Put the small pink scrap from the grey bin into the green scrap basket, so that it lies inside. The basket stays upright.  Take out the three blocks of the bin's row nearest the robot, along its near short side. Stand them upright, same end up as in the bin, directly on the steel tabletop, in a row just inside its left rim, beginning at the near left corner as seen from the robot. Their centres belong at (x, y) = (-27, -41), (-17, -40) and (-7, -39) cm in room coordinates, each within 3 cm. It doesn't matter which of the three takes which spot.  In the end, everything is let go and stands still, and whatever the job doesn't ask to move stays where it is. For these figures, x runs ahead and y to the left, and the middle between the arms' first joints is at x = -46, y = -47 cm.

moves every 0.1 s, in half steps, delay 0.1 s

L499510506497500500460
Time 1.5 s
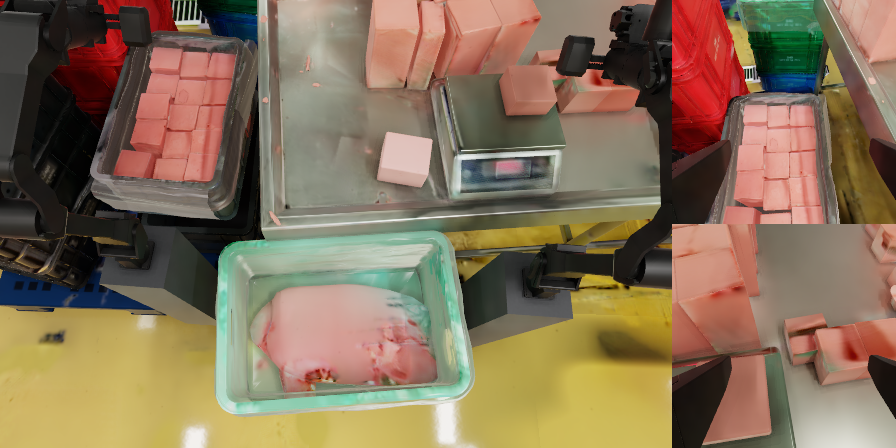C570 R623668396506564576600500492087 L402668409504565576600502494087

L496522511496500501460
L493550524491498502473
L491570533488498502495
L488600549482498500508
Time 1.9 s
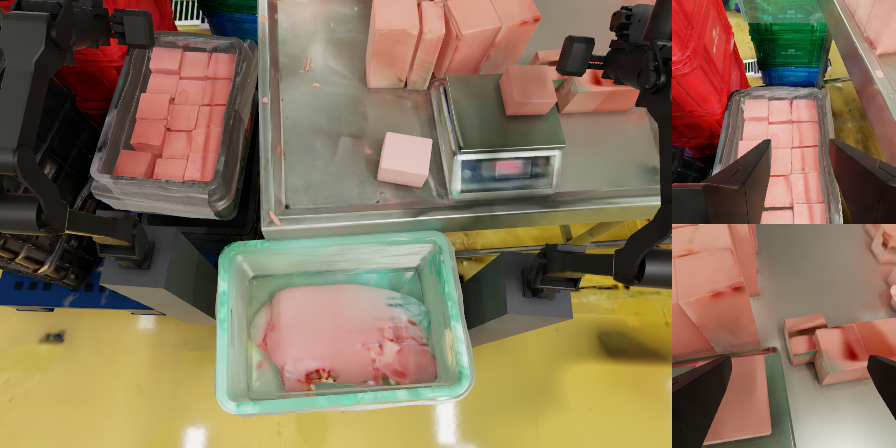C570 R623668396506564576600500492086 L401675412503568573600502495041

L485616557479498499500
L484630562476496499500
L482632564476496502500
L484632565476496502500
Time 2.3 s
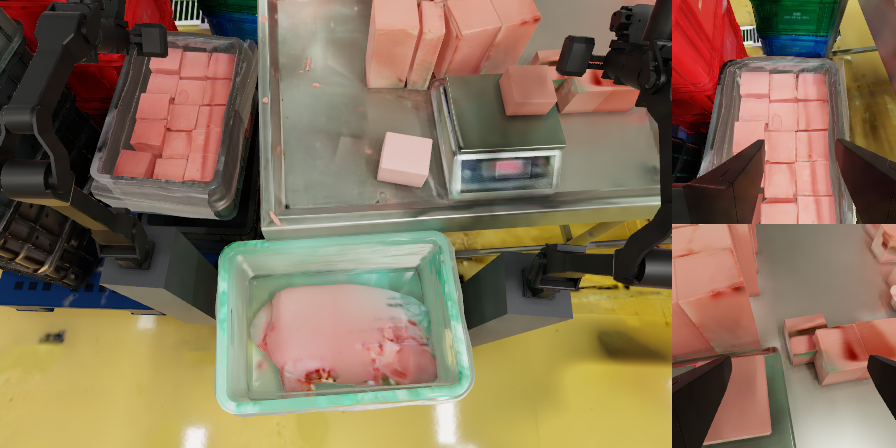C570 R623668396506564576600500492086 L398699423501578562600501497044

L484634565474498500500
L482632566476498499500
L482630566476496499500
L484630565476496499500
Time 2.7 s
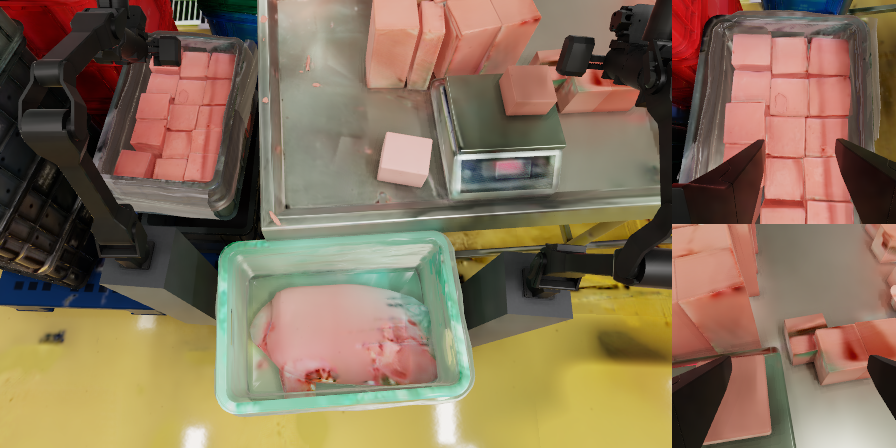C570 R623668396506564576600500492086 L394727435499588547600501499044

L484630565476496499500
L484632562477496498500
L483632561479496499500
L488630551484498500500
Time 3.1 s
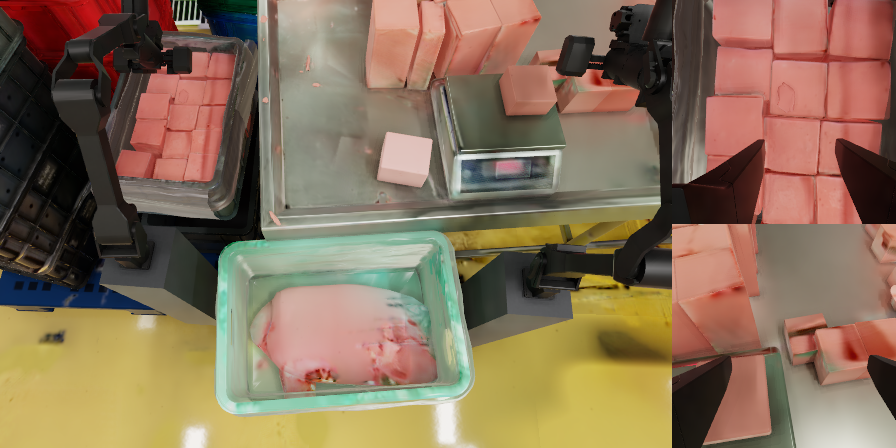C570 R623668396506564576600500492086 L391754447499595531600500501044

L492628543487498500500
L496610529492498499500
L499594521
L499562511
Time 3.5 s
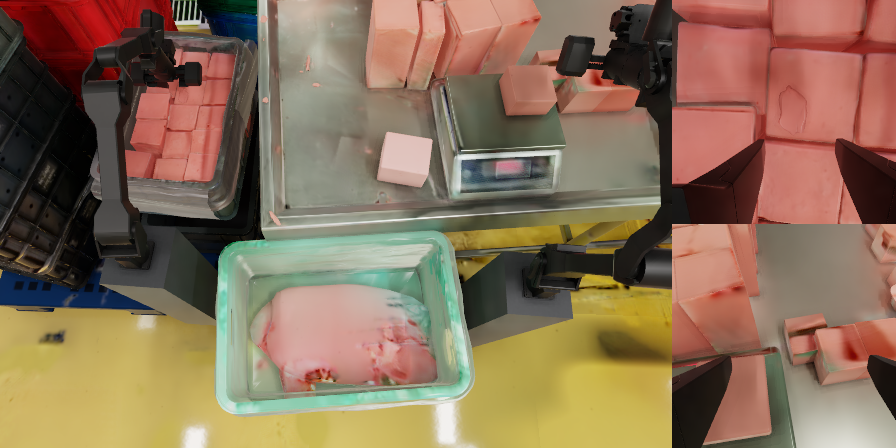C570 R623668396506564576600500492086 L390779454500597523600500502044

L499538508
L501514504
L501502504
hold
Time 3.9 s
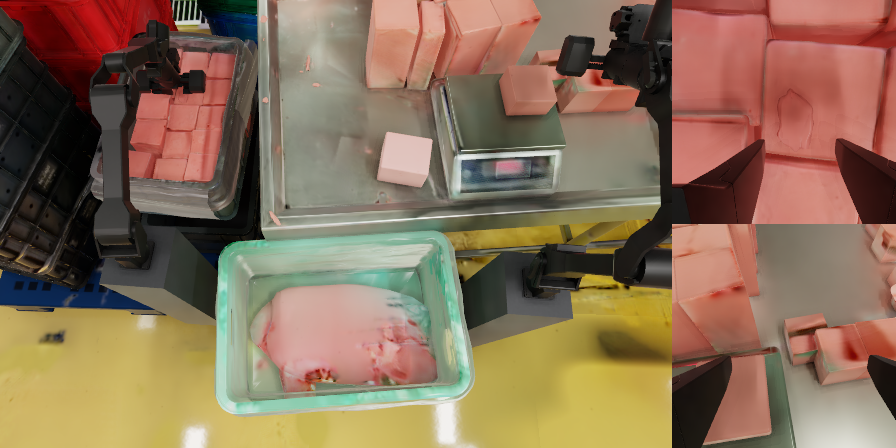C570 R623668396506564576600500492086 L390786455499597523600500502044

L500496503
L498496501
L500496503
hold
L499512506
L499526511
L498532510
L498530507
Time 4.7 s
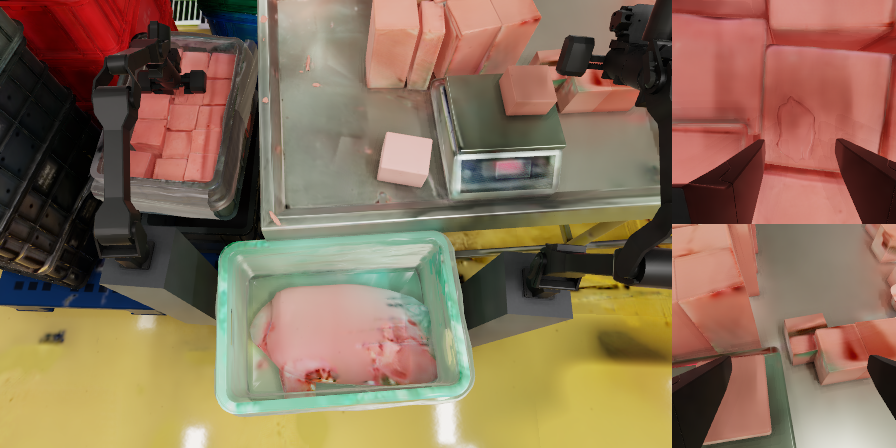C570 R623668396506564576600500492086 L389789456499597523600500502044

L498522504
L501516502
L500506500
L499504498
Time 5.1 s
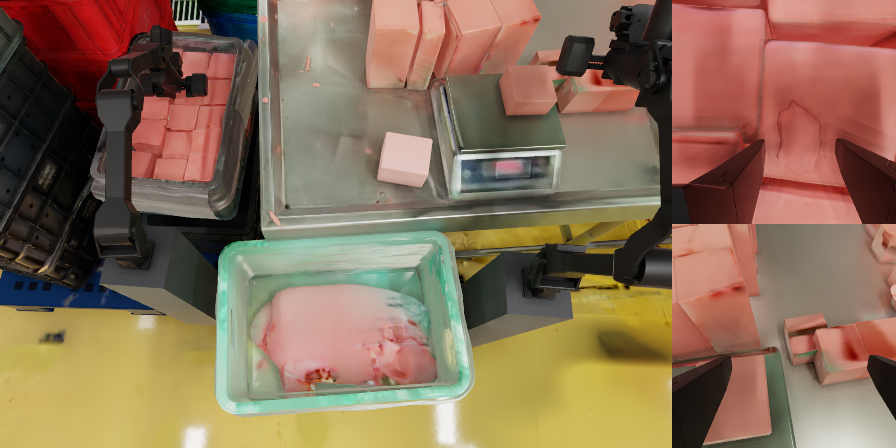C570 R623668396506564576600500492086 L389792457499597523600500503044

L499504498500500500495
L502504499500500500495
L499504498500500500492
L496504498500500500492
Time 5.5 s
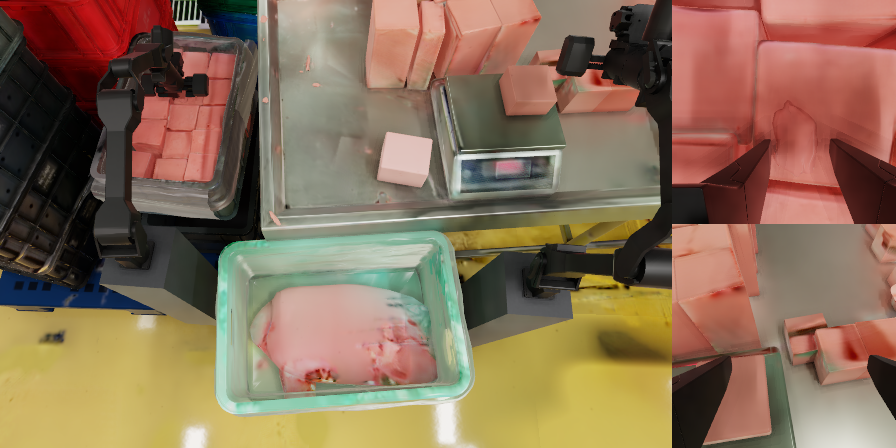C570 R623668396506564576600500492086 L390792457500597523600499502037

L499502498500500500495
L496502498498498501492
L496502498498500501492
L497500500500500500492
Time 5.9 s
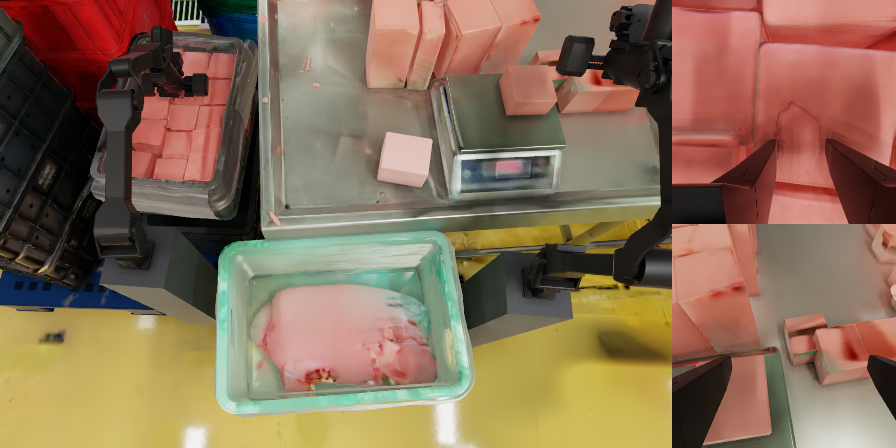C570 R623668396506564576600500492086 L390792457500597524600499502028

L502502499500500500492
L500502500500500500495
L500502497500500500495
L500502500500500500506
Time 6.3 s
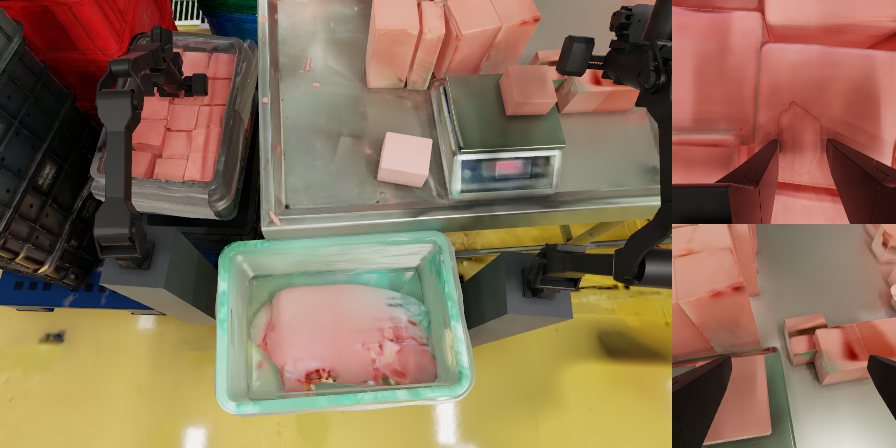C570 R623668396506564576600500492086 L390792457500597524600499502027

hold
hold
hold
hold
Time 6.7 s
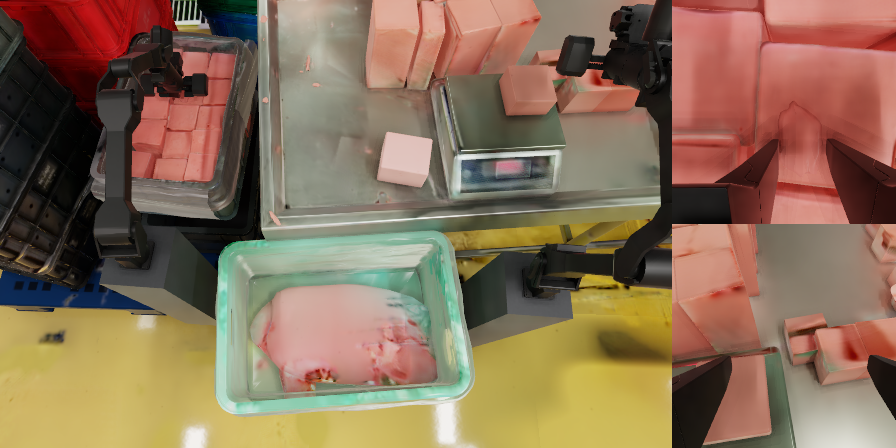C570 R623668396506564576600500492086 L390792457500597524600499502027

L500488500
L500476500
L502446496
L510416497500504500500
L515382493502506499500
L515362490502506499500
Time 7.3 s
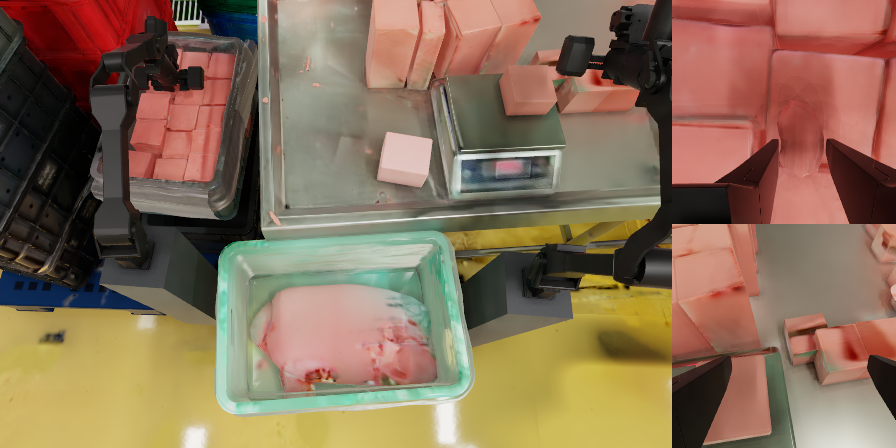C570 R623668396506564576600500492086 L389781456499597523600500502027

L519352485502508499500
L520348483502508499500
L533352470502512499500
L542356460502516499500
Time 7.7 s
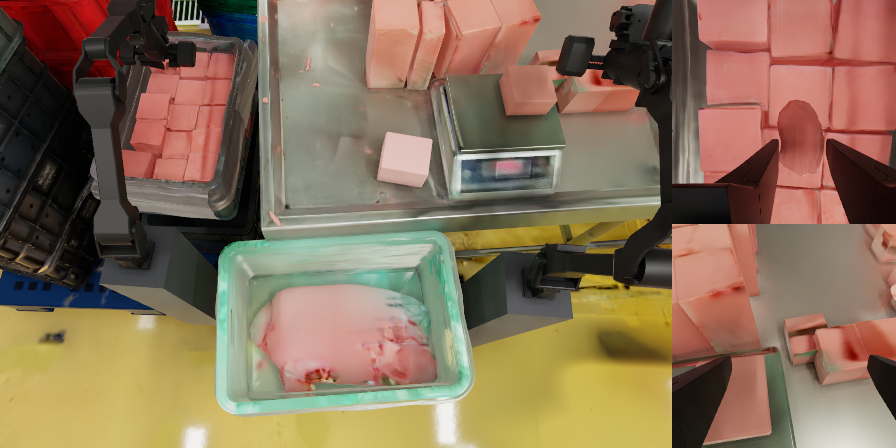C570 R623668396506564576600500492086 L392753453500597523600500498027

L563378438500522500500
L579394422499528498500
L594424407497532500500
L598444399497534500500
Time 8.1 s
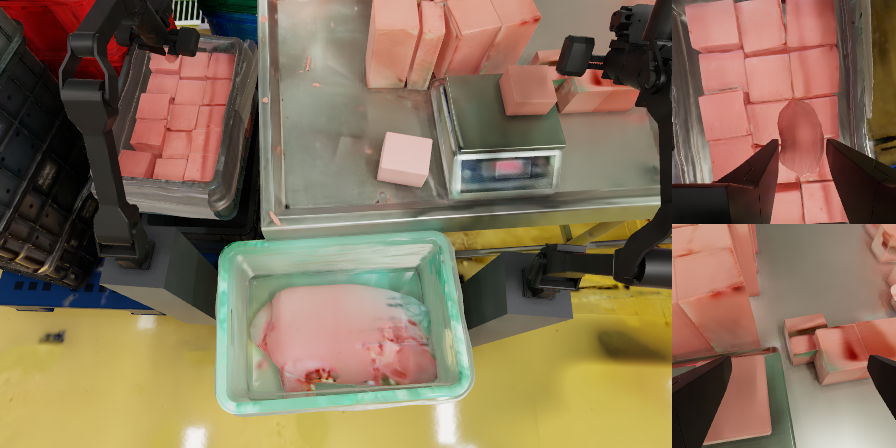C570 R623668396506564576600500492086 L404730441504597522598500482027

L603460395500536500500
L606468392499536498500
L604470391499534498500
L604470391500536500500
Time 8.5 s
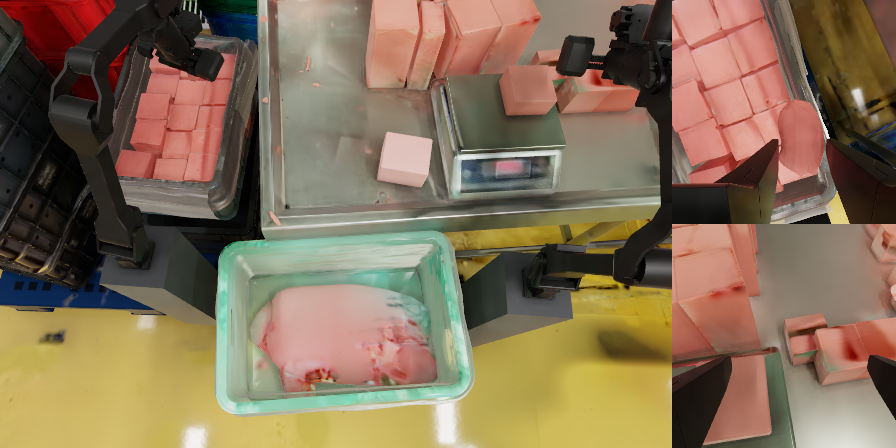C570 R623668396506564576600500492086 L424722420509598519591500459027

L604472391500536500500
L603472392498536501500
L600472389497534500500
L599474385497536500500
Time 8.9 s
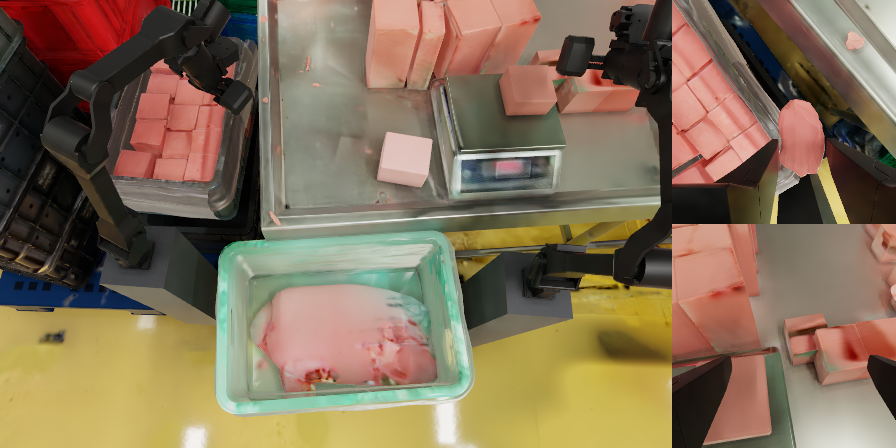C570 R623668396506564576600500492086 L445716399512598515578500437027

L597478381500536500500
L593482380500536500500
L586486375498538501500
L582490373498538501500
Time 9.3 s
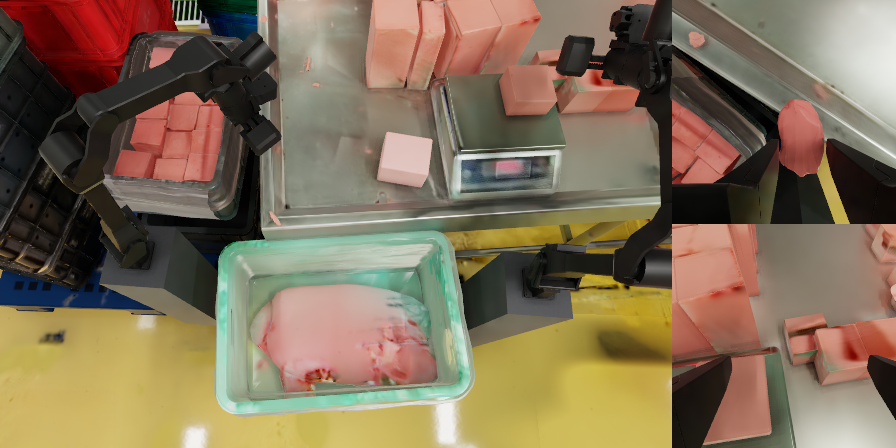C570 R623668396506564576600500492086 L464712375514598511560500420027

L575494368497538500500
L571496366499538498500
L566500363500540500500
L563504360500540500500
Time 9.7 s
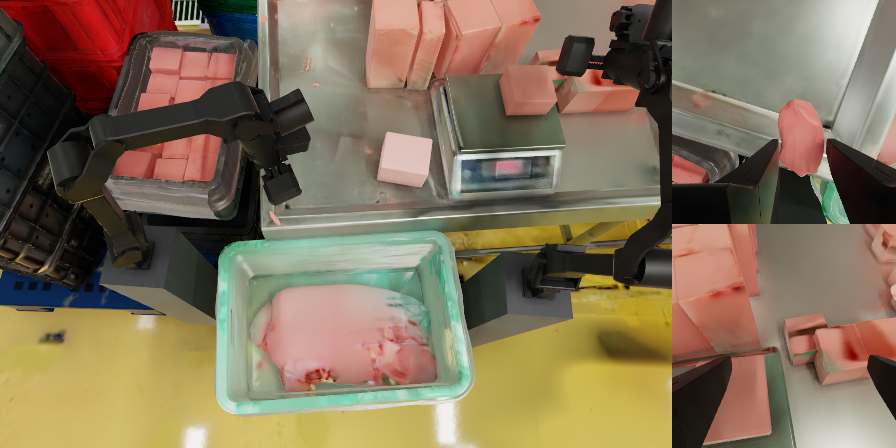C570 R623668396506564576600500492086 L478712350516599506536500407027

L558508359498538501500
L555508359498538501500
L553512360498540501500
L553516360500540500500
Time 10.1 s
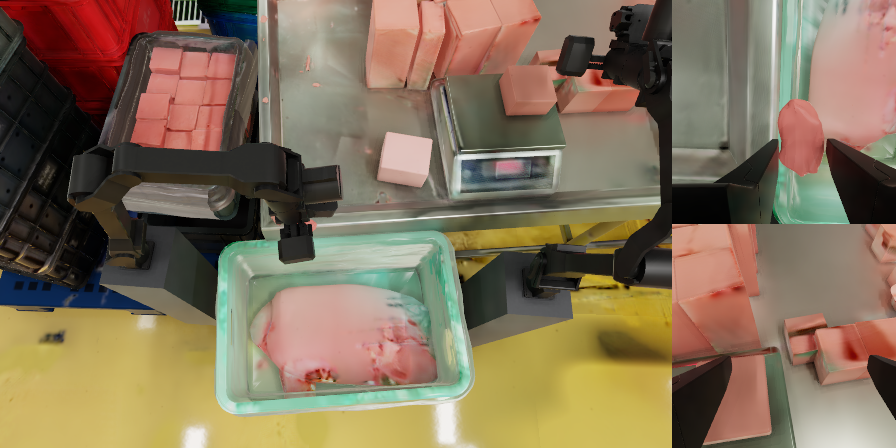C570 R623668396506564576600500492086 L490714322515599502510500401027

L550542368500536500500
L547562378498534501500
L538592404498526501500
L530608423498520501500
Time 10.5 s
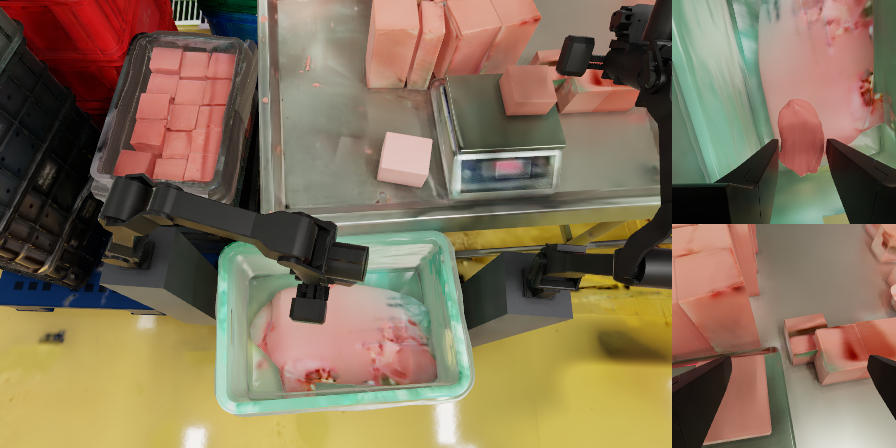C570 R623668396506564576600500492086 L500725297514599499486501401027

L519628451500514503500
L513632469500510503500
L509634480498506501500
L509634480498506501500
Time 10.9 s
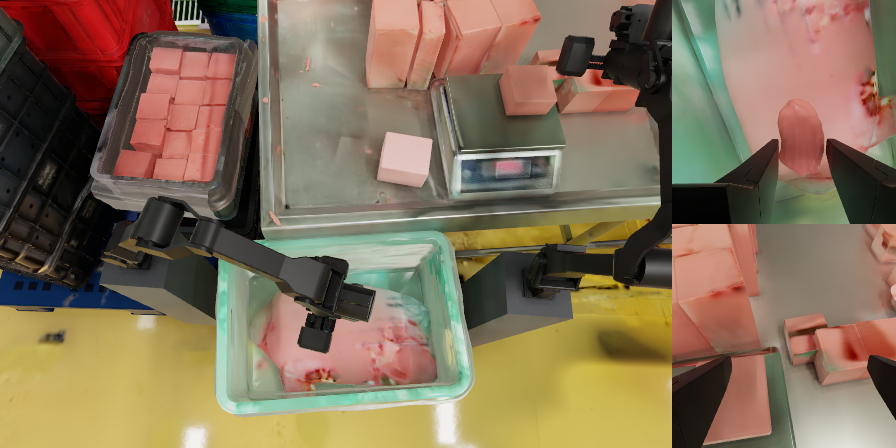C570 R623668396506564576600500492086 L503751289512599498477501403027

L510632481500506500500
L510632481500506500500
L509612482
L507594484498504501500
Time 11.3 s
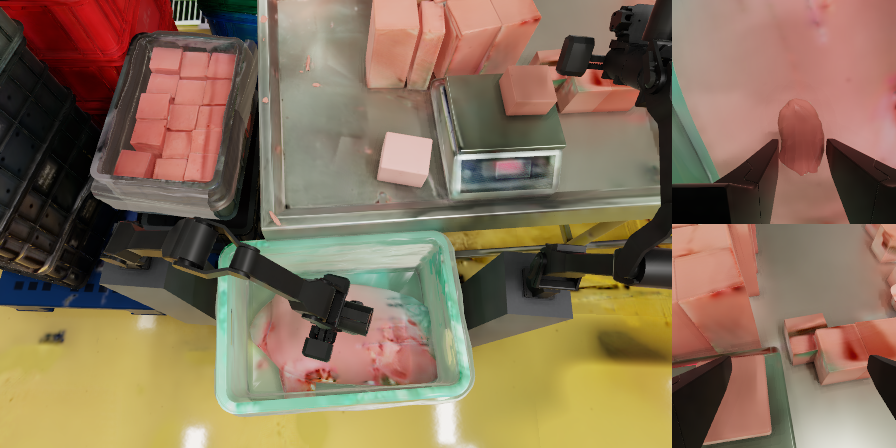C570 R623668396506564576600500492086 L504778287511599498474501403027

L507560489
L505536491
L505512493
L505500493
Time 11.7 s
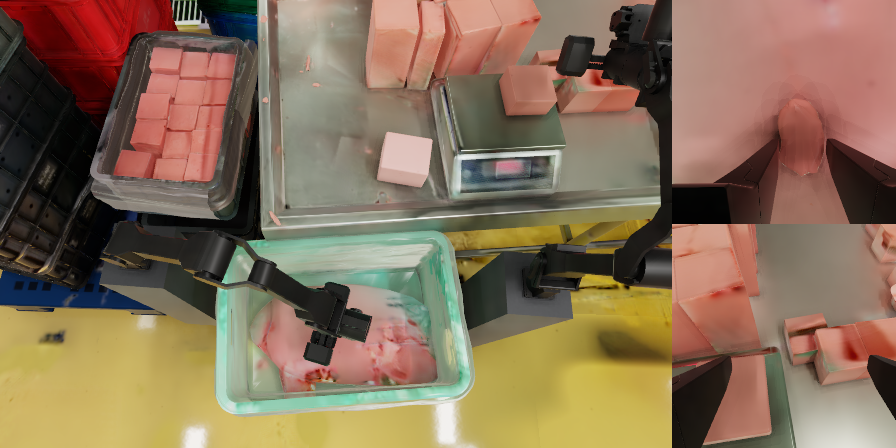C570 R623668396506564576600500492086 L504790286510599498473501404027

L503496495
L502496493
L502496496
L502496496
L502498496
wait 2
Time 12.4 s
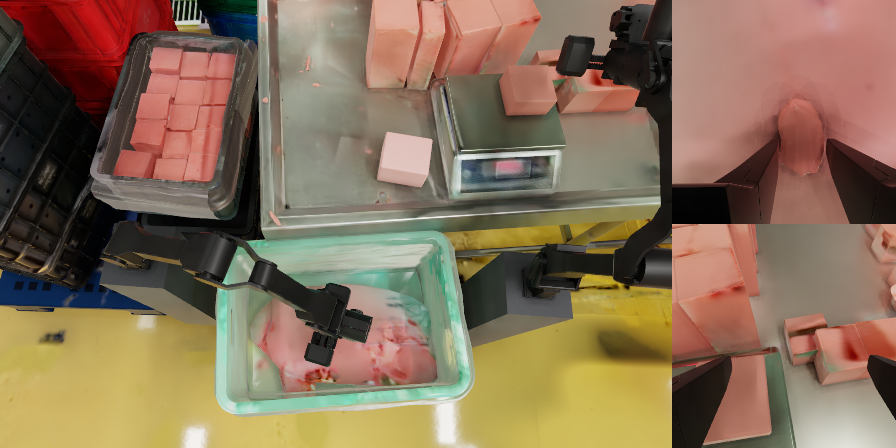C570 R623668396506564576600500492086 L504791285510599498473500404027

hold
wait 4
L500498500500502500524
L499498498500502500524
L500500500500500500514
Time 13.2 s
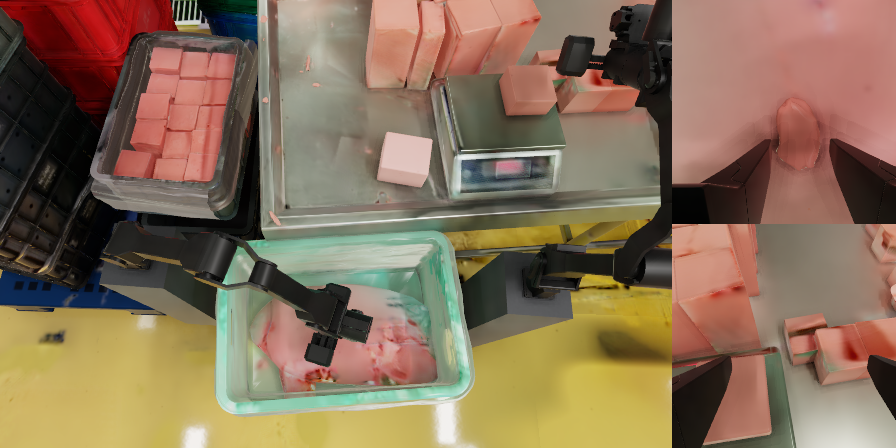C570 R623668396506564576600500492086 L505790285511599497472500404044

hold
hold
hold
hold
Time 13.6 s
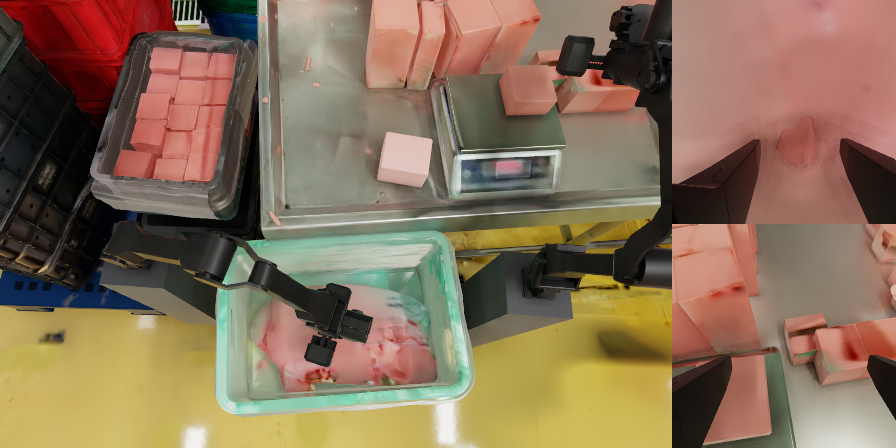C570 R623668396506564576600500492086 L505790285511599497472500404050

hold
L497490500
L497478503
L497448505
L495426507500498500500
L494394508500494500500
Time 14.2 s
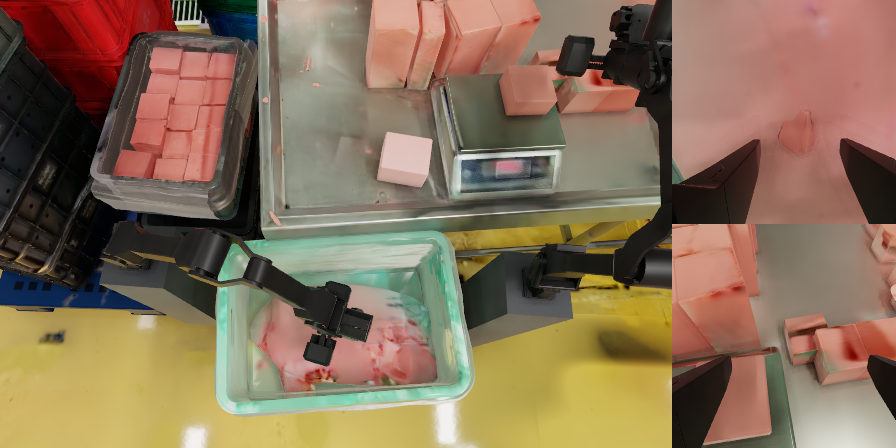C570 R623668396506564576600500492086 L504783285511599497472500404050

L490376510
L490360510500494500500
L488356510
L487356516500494500500
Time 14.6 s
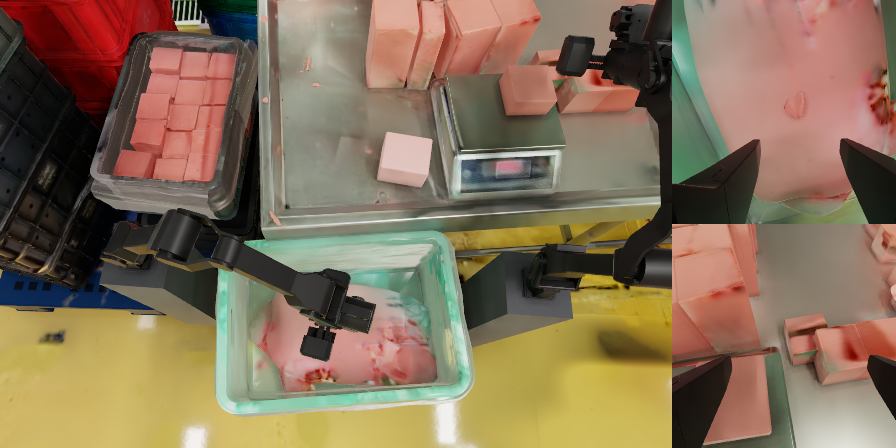C570 R623668396506564576600500492086 L503758287510599497475500403050

L485356520499492498500
L473368543500484500537
L462376560500478500537
L446406589500470500523
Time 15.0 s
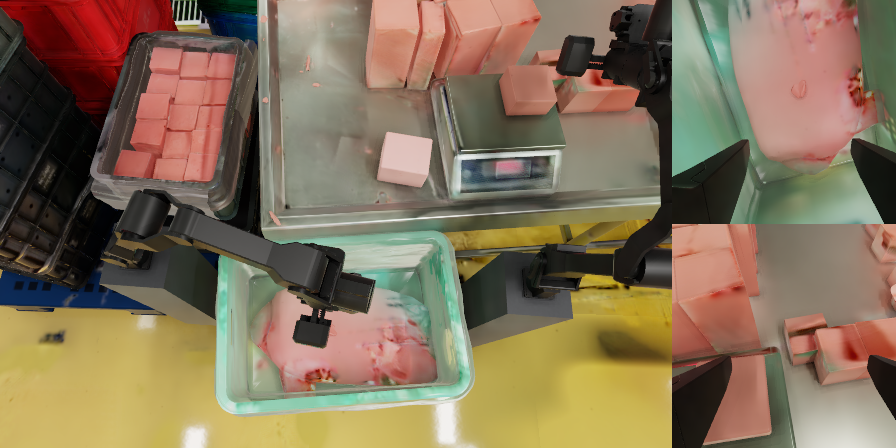C570 R623668396506564576600500492086 L500731292511599498483500401074

L437428603500466500500
L429460618501462502500
L427476622500462500500
L424488625500460500500
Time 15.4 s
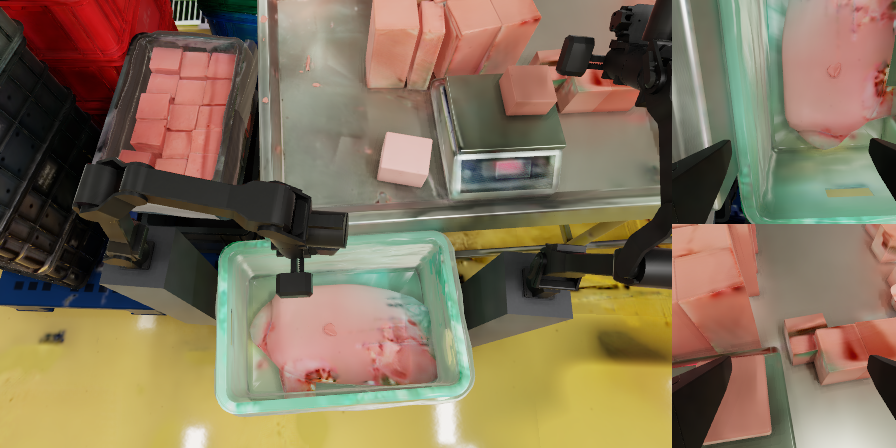C570 R623668396506564576600500492086 L487717313511599501507500400086

L426488624500460500500
L419494621501460502500
L415496617501460502500
L407504610501458502500
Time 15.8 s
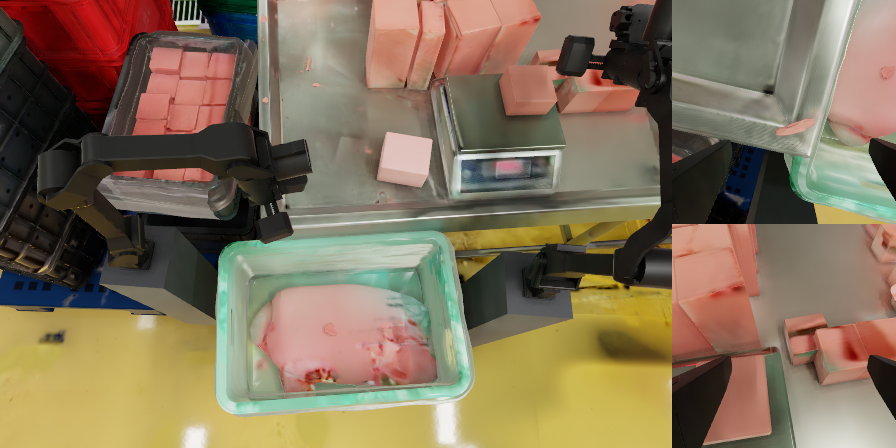C570 R623668396506564576600500492086 L472715338510599504535500406086

L401510603501458502500
L391518595501460504500
L386522588499462506500
L382528579499462506500
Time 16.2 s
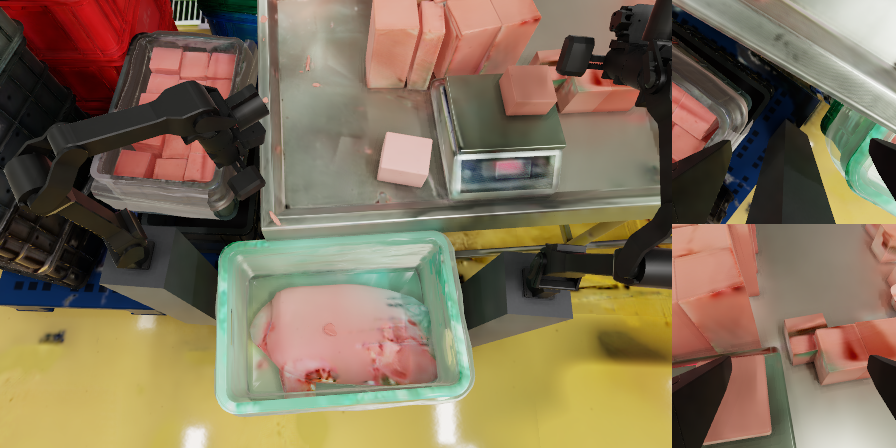C570 R623668396506564576600500492086 L451717358507600507560502420086

L380534571499462506500
L375540559499462506500
L370544553498464507500
L370546550499464508500
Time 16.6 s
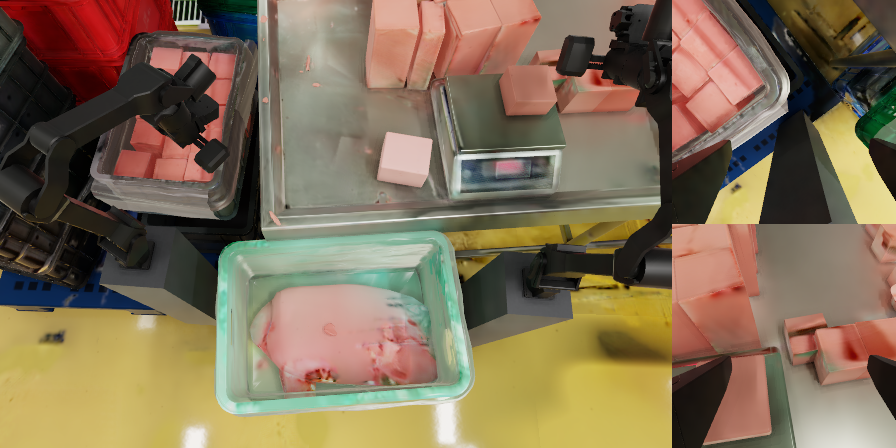C570 R623668396506564576600500492086 L427724371501600507579504439086

L372546549499466508500
L372546549498466507500
L370546547497464505500
L372550546495466507500
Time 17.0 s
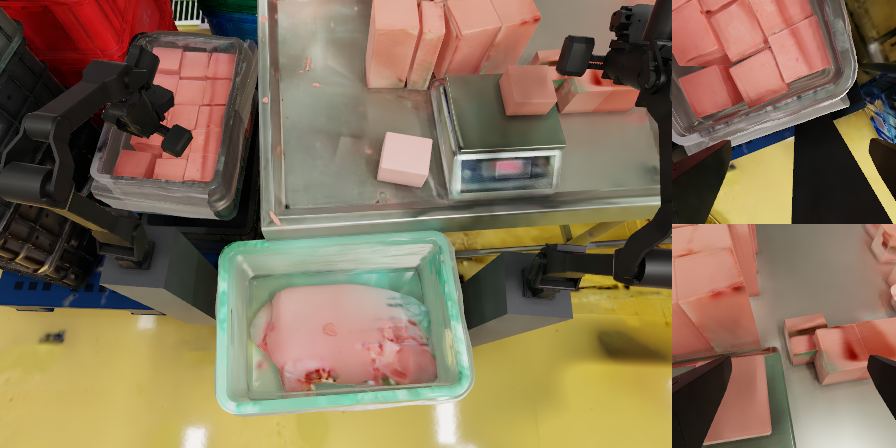C570 R623668396506564576600500492086 L401733381495600505592507460086

L376552548495466507500
L391566541497472505500
L401578535498476504500
L422592525498482504500
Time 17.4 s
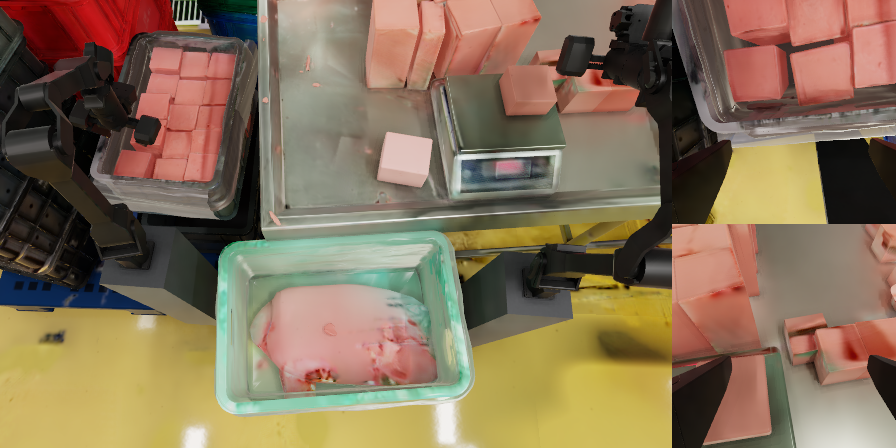C570 R623668396506564576600500492086 L378745389491600501598509481086

L436598519497486503500
L455604511498492501500
L467606504
L477598501
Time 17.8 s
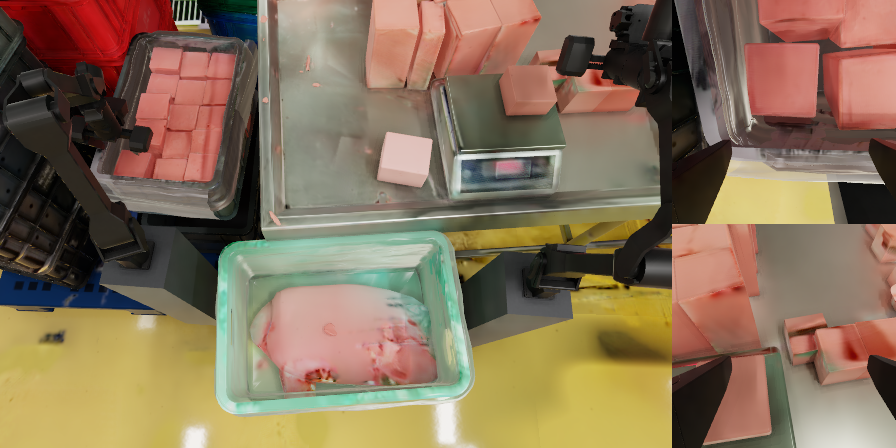C570 R623668396506564576600500492086 L366765392489599499599511489086

L483588498
L490560500
L494538499
L497516500
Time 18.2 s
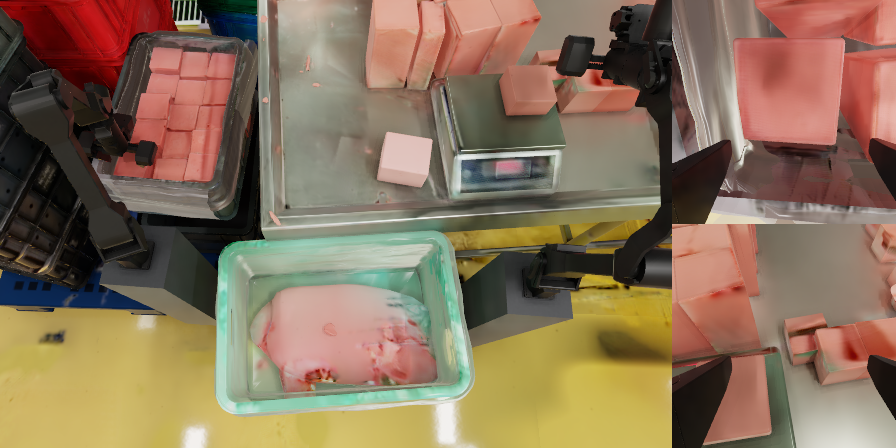C570 R623668396506564576600500492086 L363780392489599499599511489086

L497506500
hold
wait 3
L497514503
L494530502
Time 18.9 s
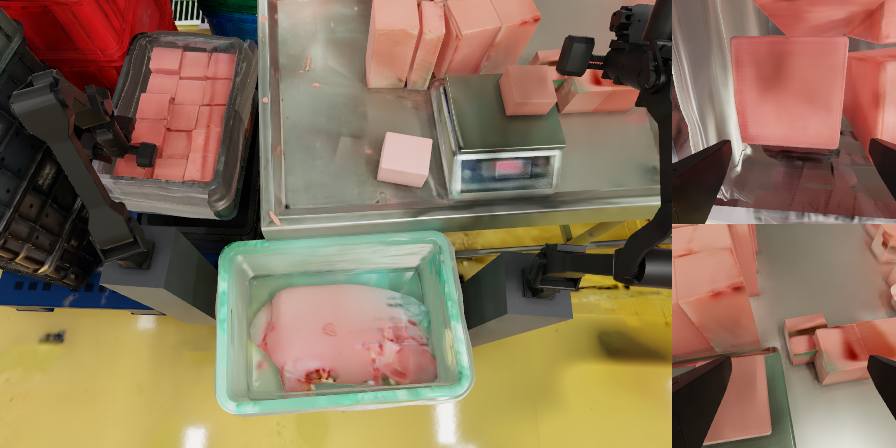C570 R623668396506564576600500492086 L363782392489599499599511489086

L488534505
L488536505500502500500
L493524504
L497512503
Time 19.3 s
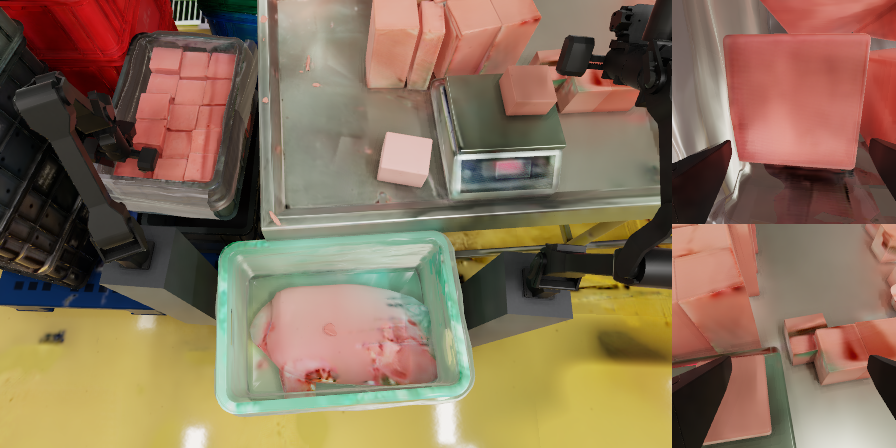C570 R623668396506564576600500492086 L361789392489599499599511489086

L494504502
L488502502
L490506500497500487500
L496510501496500473500
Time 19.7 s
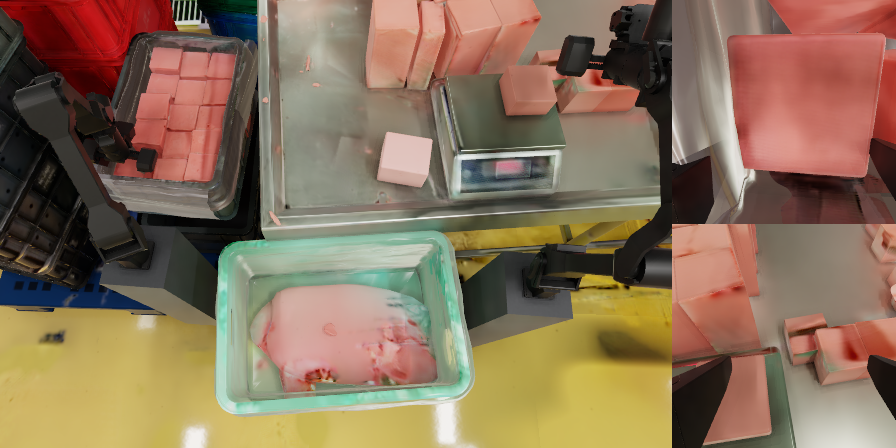C570 R623668396506564576600500492086 L360790393490600499599509488086

L498514501499500480500
L503518500501500494500
L503518500
L503520497
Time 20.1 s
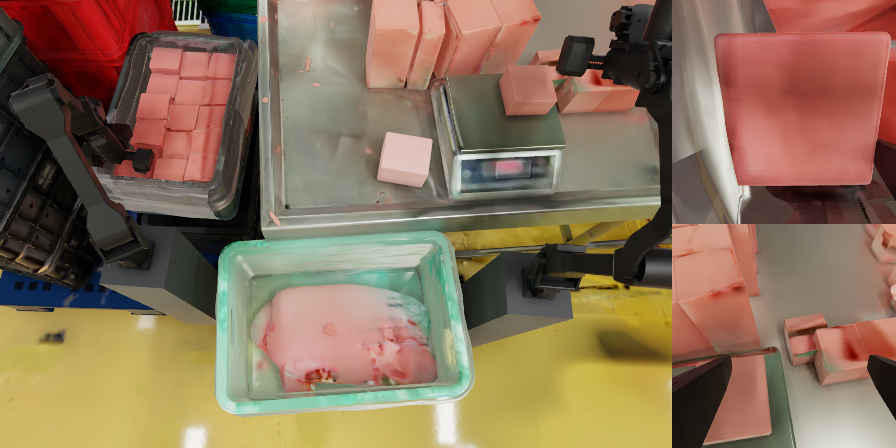C570 R623668396506564576600500492086 L360793393501600498599499488086

L503512500
L501504502
hold
hold
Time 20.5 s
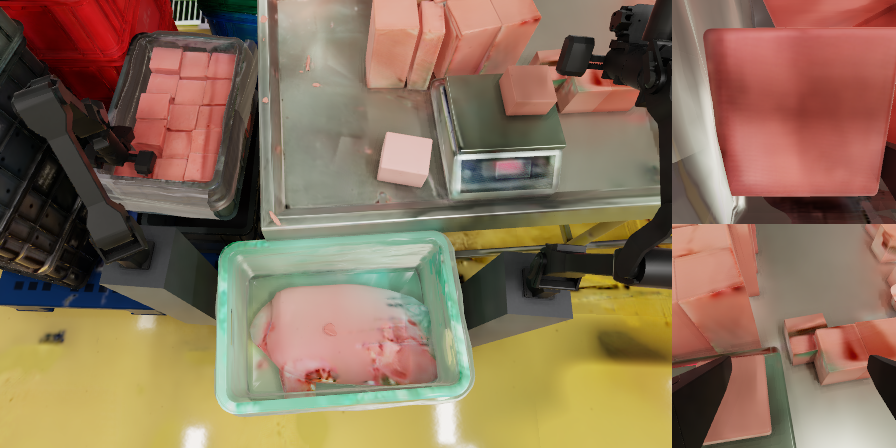C570 R623668396506564576600500492086 L360795392501600497599499488086

L500500500500500500460
L500500500500500500460
L501500502500500497460
L502500499499500498460
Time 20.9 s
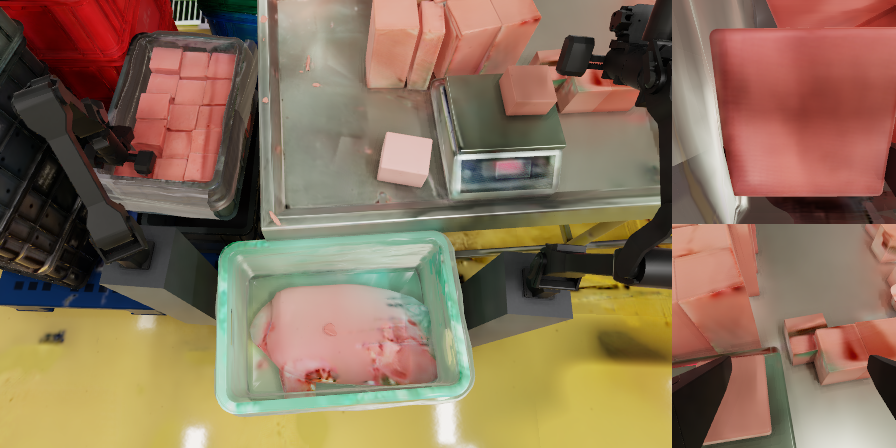C570 R623668396506564576600500492086 L360795393500600497599500488080

L500500500500500500460
L501496502
L500492503
L498486504
L498482507
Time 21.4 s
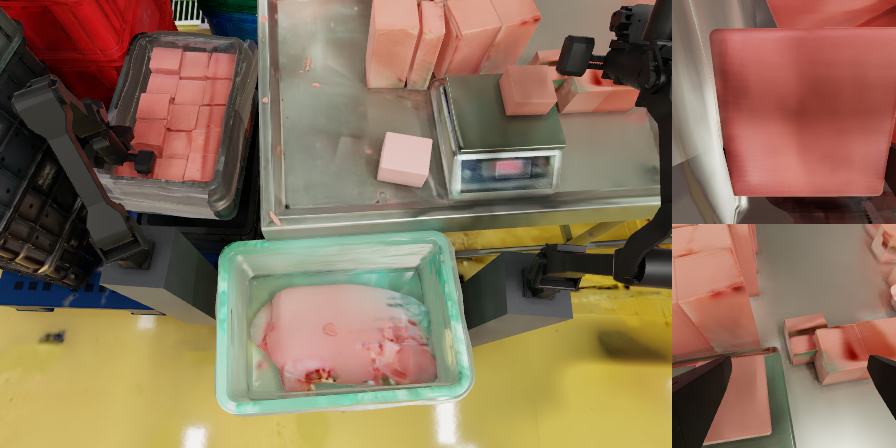C570 R623668396506564576600500492086 L360795392501600497599499488080

L496472508
L494462508
L494450508
L494446505
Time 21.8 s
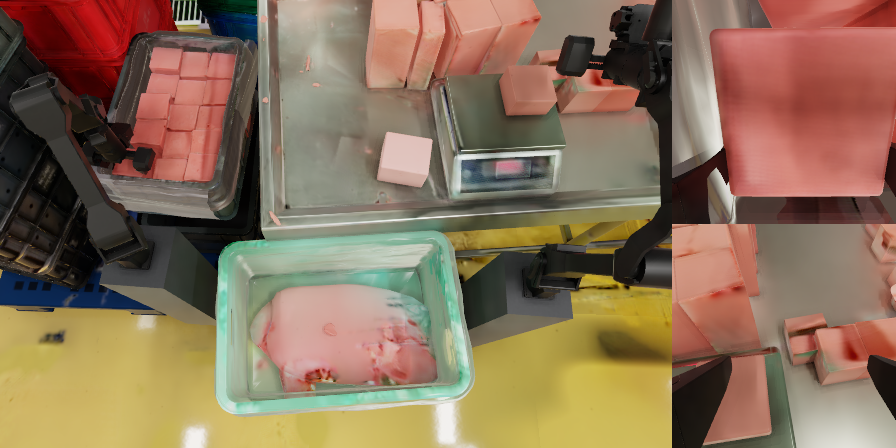C570 R623668396506564576600500492086 L361790392502600496599498488080

L494422505
L495402504
L494374505
L494360505
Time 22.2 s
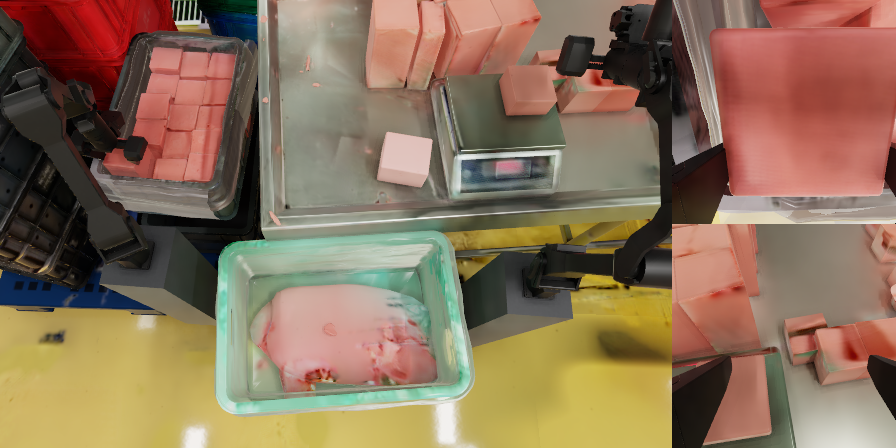C570 R623668396506564576600500492086 L361775393502600496599497488080

L495354507
L495354504
L501356504504500502490
L505354503506502501490
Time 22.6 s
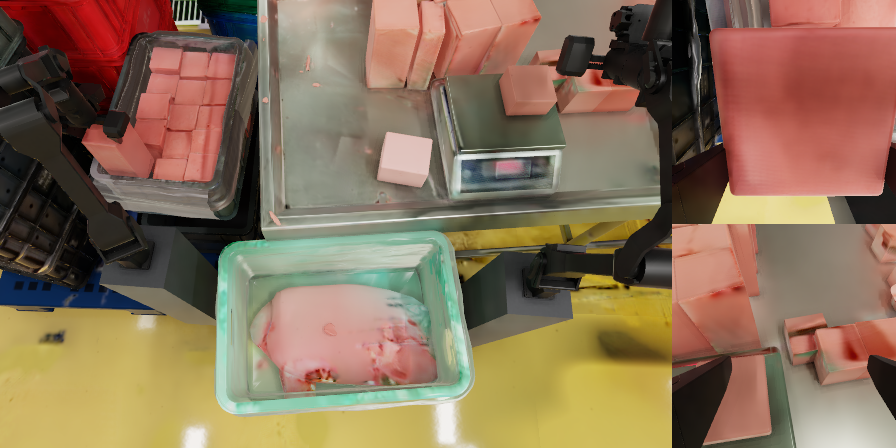C570 R623668396506564576600500492086 L360748393502600495599497488080

L538366505516510500490
L568378504524516498490
L593394503529522497490
L602400504532524495490
